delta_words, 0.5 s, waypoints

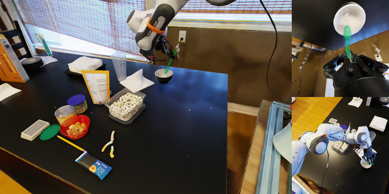R 140 354 883, 64 72 29, -42 0 91, 17. Camera 515, -3 59 81, 100 5 0

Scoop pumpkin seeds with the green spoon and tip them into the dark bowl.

R left 3 up 2 away 3 tipaway 1 ccw 1 tipright 1 close 17
